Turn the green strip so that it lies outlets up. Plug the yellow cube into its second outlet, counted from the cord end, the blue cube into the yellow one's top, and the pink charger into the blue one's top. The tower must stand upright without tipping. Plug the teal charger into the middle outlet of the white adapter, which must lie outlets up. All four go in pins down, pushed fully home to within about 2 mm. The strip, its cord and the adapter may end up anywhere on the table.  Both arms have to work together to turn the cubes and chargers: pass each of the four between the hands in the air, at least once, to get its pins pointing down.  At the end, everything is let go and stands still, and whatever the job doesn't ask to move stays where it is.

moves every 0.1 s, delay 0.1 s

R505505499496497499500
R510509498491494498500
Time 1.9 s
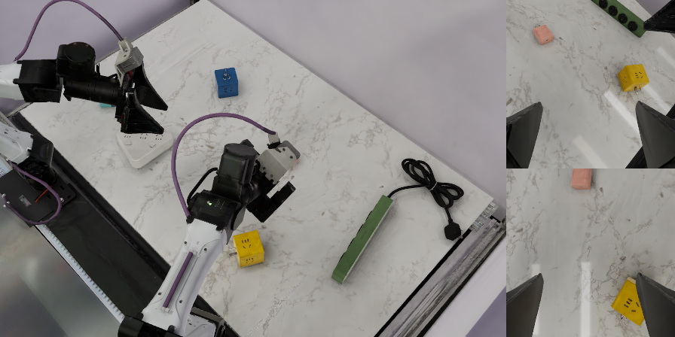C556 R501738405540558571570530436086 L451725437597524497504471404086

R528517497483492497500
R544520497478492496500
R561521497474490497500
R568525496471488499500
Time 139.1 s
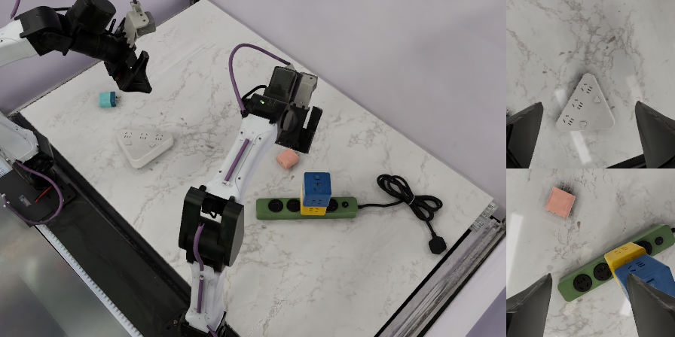C556 R519748437535579550588490454070 L435728469568567530543497410085

R496525533534532484500 L494504503501500505500
R497521533536529485500 L496502503501500504500
R501514531533524487500 L497502503501500503500
R503515528529520488500 L498501503
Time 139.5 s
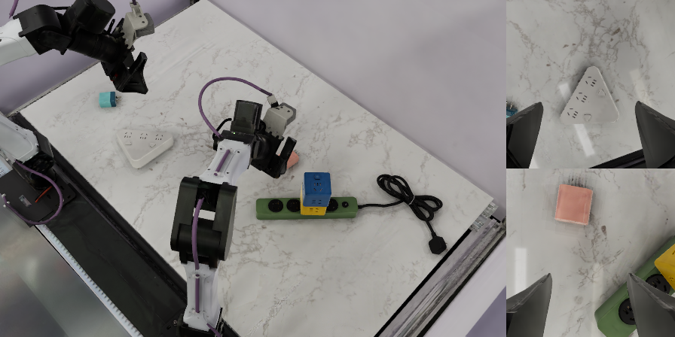C556 R510772442552569550575492434070 L434729469565570530543498410085

R507513520520515490500 L499500503
R509511510513511492500 L499499502
R511497507509508493500
R511487506508507493500
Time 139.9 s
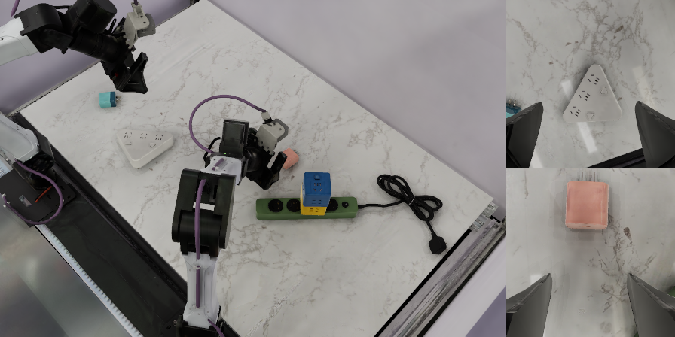C556 R508784445558561553568499427070 L433729470564571530543500410085

R511482505506506493500
R510484502504506493500
R509486500503506494500
R509487500503506494500
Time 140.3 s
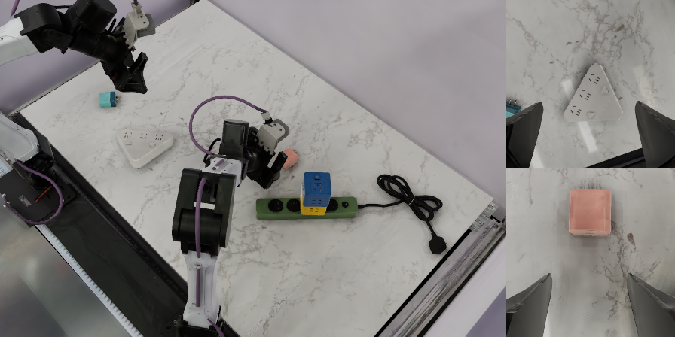C556 R509783446559559555567501426070 L433729470564571530543500410085

R509487500502506494500
R509487500502505494500
R508488500502505494500
R506489501502504495500
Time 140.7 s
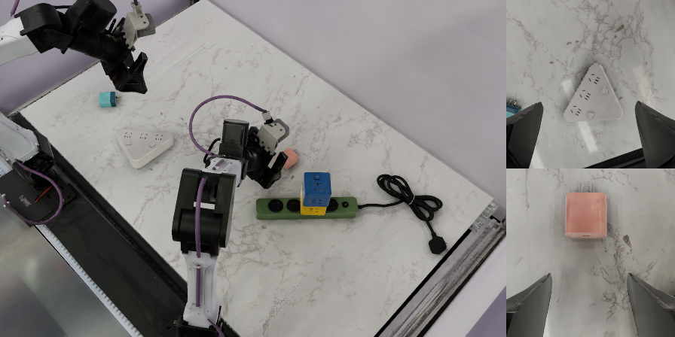C556 R510783446562558554566500425070 L433729470564571530543500410085

R504490501502502496500
R502492502
R502494502
R501495501
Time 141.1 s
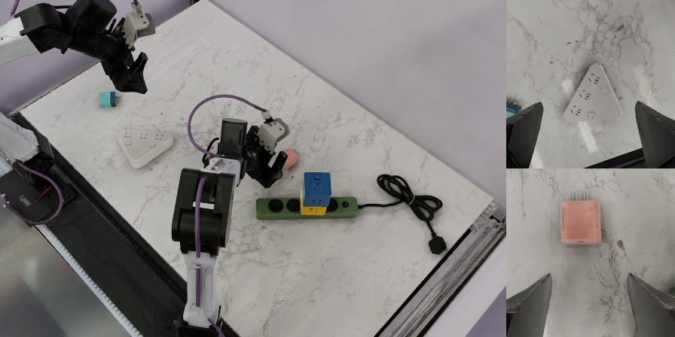C556 R511781446565555553563499423070 L433729470564571530543500410085

R500496501
R500496501
R500496501
R499497501
R499497501
R499497501
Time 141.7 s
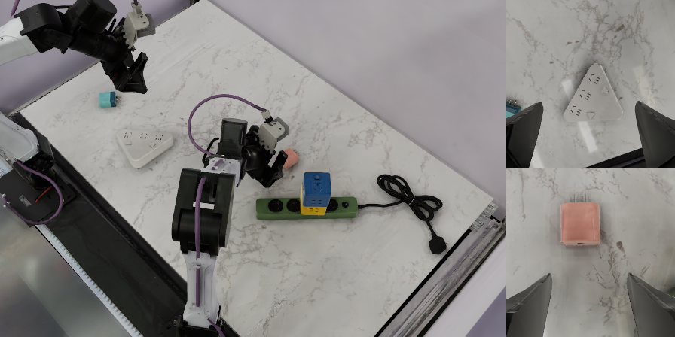C556 R511781446566554553563499423070 L433729470564571530543500410085

R499497501
R499497501
R499497501
hold
hold
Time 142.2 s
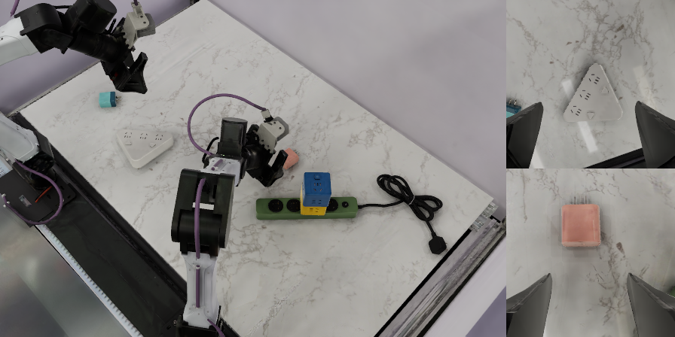C556 R511780446566554553563499423070 L433729470564571530543500410085

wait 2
R501501505501499500500
R504502510503499499500
R508506515504498499500
R512512519504498498500
R517523519
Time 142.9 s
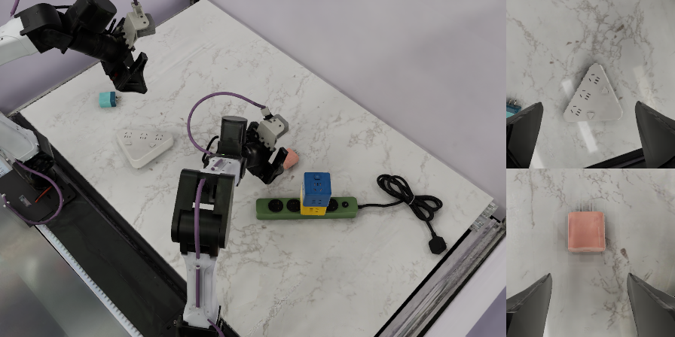C556 R511778449565551556565501424070 L433729470564571530543500410085

R521533517498500499500
R523532513497501500500
R522527511
R516520508
